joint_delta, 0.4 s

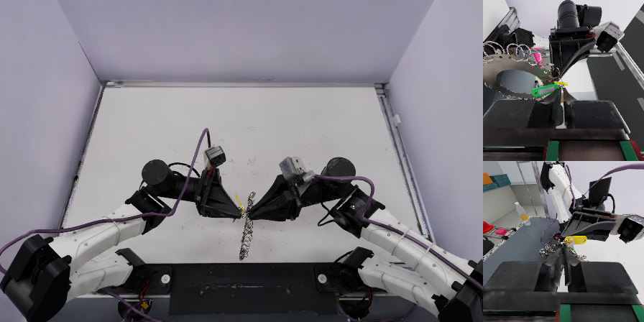R joints 41 51 36 18 -63 7, 89 -22 295, -25 97 2, 97 25 -7, 2. L joints -39 62 29 43 63 -101, 92 18 301, -20 -98 7, 5 6 100, 3. Camera -172 9 946, 52 0 -86, -1 -100 0

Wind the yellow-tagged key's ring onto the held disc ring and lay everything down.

R500554528523401493498 L489566514607581466497
